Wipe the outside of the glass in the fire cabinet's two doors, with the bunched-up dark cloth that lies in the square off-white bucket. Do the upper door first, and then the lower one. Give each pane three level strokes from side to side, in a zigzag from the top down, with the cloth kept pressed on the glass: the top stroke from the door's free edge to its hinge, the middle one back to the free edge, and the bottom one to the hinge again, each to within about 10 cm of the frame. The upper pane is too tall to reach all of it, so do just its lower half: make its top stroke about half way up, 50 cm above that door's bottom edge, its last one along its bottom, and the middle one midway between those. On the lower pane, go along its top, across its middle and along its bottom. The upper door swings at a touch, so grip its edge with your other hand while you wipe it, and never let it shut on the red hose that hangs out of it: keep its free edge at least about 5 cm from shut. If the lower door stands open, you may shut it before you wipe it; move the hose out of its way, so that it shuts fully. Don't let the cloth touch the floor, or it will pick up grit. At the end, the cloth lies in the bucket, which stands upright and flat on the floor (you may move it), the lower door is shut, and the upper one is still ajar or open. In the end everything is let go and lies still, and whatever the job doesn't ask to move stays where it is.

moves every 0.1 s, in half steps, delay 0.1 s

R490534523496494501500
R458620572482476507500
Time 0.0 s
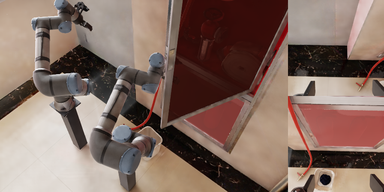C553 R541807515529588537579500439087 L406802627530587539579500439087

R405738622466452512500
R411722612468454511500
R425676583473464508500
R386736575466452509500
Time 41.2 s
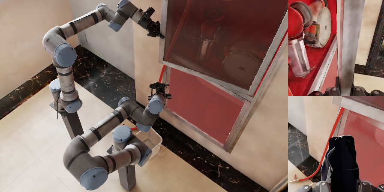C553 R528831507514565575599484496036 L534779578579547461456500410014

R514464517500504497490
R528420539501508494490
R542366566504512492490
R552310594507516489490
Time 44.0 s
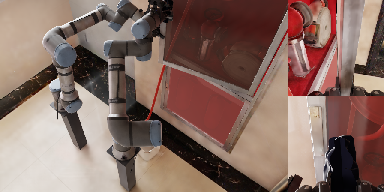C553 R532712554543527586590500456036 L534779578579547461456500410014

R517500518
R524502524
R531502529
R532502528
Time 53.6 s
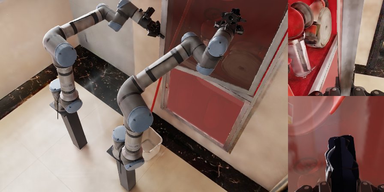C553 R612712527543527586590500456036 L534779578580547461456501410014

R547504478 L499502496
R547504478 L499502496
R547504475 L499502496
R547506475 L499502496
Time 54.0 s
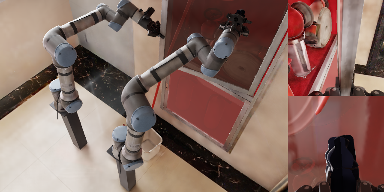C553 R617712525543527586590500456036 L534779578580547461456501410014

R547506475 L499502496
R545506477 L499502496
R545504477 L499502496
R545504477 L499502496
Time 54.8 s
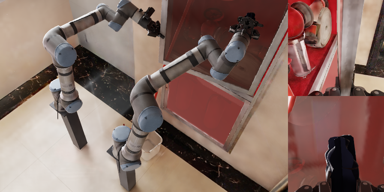C553 R628712519543527586590500456036 L534779578580547461456501410014

R536504481 L499502496
R535506483 L499502496
R532504485 L499502496
R532504485 L499502496
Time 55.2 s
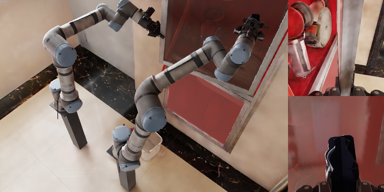C553 R633712517543527586590500456036 L534779578580547461456501410014

R529504485 L499502496
R529504485 L499502496
R527506486 L499502496
R526504487 L499502496
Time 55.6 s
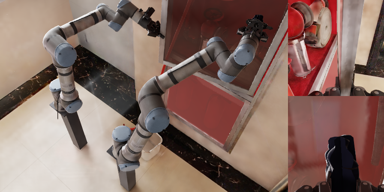C553 R636712515543527586590500456036 L534779578580547461456501410014

R522504490 L499502496
R520504489 L499502496
R518504491 L499502496
R517504492 L499502496
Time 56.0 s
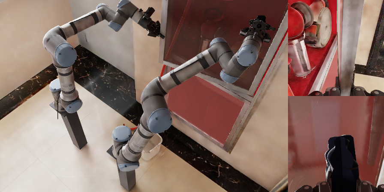C553 R639712514543527586590500456036 L534779578580547461456501410014

R517504492 L499502496
R515504493 L499502496
R512504493 L499502496
R512506493 L499502496
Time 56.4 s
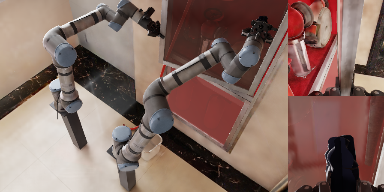C553 R641712513543527586590500456036 L534779578580547461456501410014

R511506494 L499502496
R511504494 L499502496
R509504495 L499502496
R509504495 L499502496
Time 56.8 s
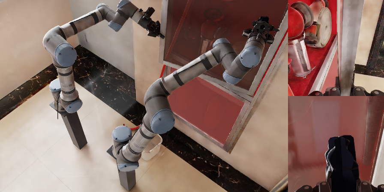C553 R642712513543527586590500456036 L534779578580547461456501410014

R509504495 L499502496
R509504495 L499502496
R509504495 L499502496
R509504495 L499502496
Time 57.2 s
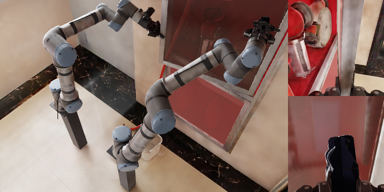C553 R643712512543527586590500456036 L534779578580547461456501410014

R509504495 L499502496
R509504495 L499502496
R507504497 L499502496
R505504496 L499502496
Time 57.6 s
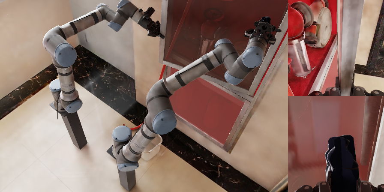C553 R643712512543527586590500456036 L534779578580547461456501410014

R503504498 L499502496
R503504498 L499502496
R502504499 L499502496
R502504499 L499502496
L499502496
L499502496
L499502496
L499502496
L499502496
L499502496
L499502496
R503504500 L499502496
R501504502 L499502496
R501504502 L499502496
R501502502 L499502496
L499502496
L499502496
L499502496
R501504502 L499502496
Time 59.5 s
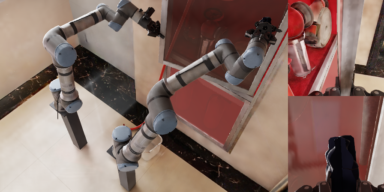C553 R644712512543527586590500455036 L534779578580547461456501410014

R501504502 L499502496
R501504502 L499502496
R501504502 L499502496
R501504502 L499502496
R501504502 L499502496
R501504502 L499502496
R501504502 L499502496
R503516500 L499502496
R506528498 L499502496
R509540498 L499502496
R512548496 L499502496
R512552496 L499502496
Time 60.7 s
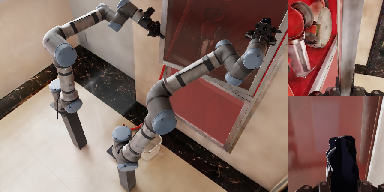C553 R645714511543527586590500456036 L534779578580547461456501410014

R512554496 L499502496
R510550497 L499502496
R509552498 L499502496
R506552498 L499502496
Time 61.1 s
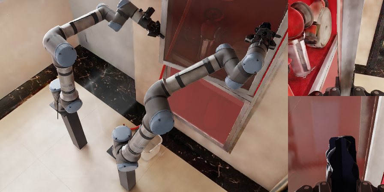C553 R646719511543527586590499456036 L534779578580547461456501410014

R503554500 L499502496
R501556502 L499502496
R501556502 L499502496
R501556502 L499502496
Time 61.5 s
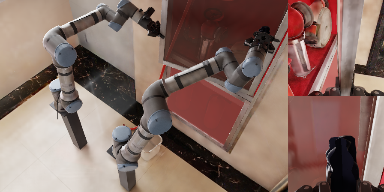C553 R646725511543527586590499455036 L534779578580547461456501410014

R501550502 L499502496
R501550502 L499502496
R500552503 L499502496
R498554501 L499502496
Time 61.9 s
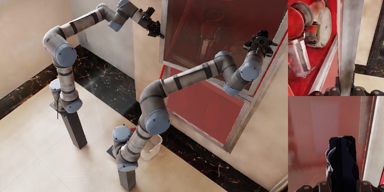C553 R646731510543527586590499455036 L534779578580547461456501410014

R498556501 L499502496
R498556501 L499502496
R498554501 L499502496
R500548503 L499502496
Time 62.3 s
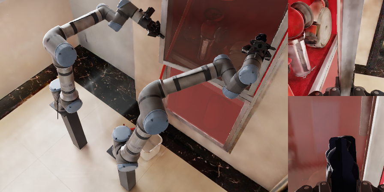C553 R646736510543527586590500455036 L534779578580547461456501410014

R500548503 L499502496
R498550501 L499502496
R498552501 L499502496
R498554501 L499502496
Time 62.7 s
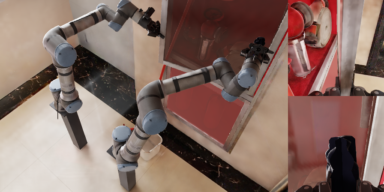C553 R647742510543527586590500455036 L534779578580547461456501410014

R498554501 L499502496
R498554501 L499502496
R498548501 L499502496
R495548504 L499502496
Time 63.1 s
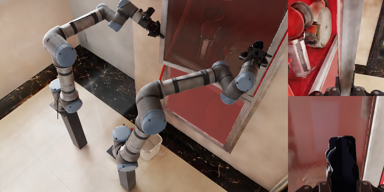C553 R647748511543527586590500455036 L534779578580547461456501410014

R494550505 L499502496
R491550505 L499502496
R488552507 L499502496
R486552508 L499502496
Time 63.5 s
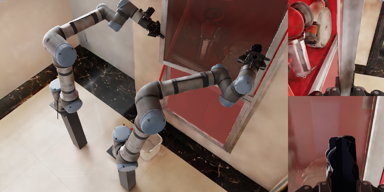C553 R646753511543527586590500455036 L534779578580547461456501410014

R486552508 L499502496
R486548508 L499502496
R479536512 L499502496
R471526515 L499502496
